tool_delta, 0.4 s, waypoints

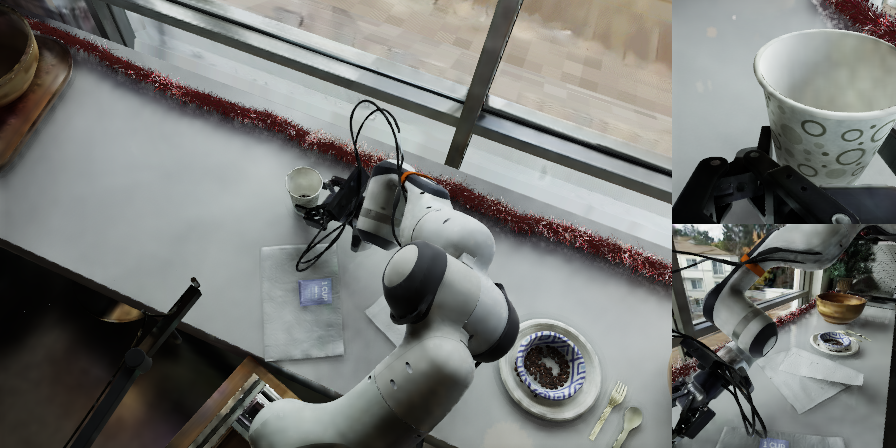R -56 1216 690, -79 37 48, 52 0 85, 77. Camera 1270, 1 89 45, 100 -1 0

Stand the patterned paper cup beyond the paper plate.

R574488467500499500501
